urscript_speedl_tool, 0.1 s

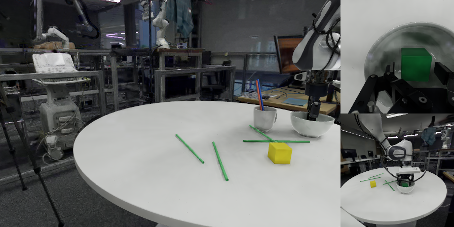R 577 267 836, 0 100 0, -47 0 -88, 74. Camera 319, 0 26 96, 100 0 0

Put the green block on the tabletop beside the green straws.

speedl(in_tool([-0.001, -0.001, 0.029, 0.00, 0.00, 0.00]), a=5)
rq_move(39)
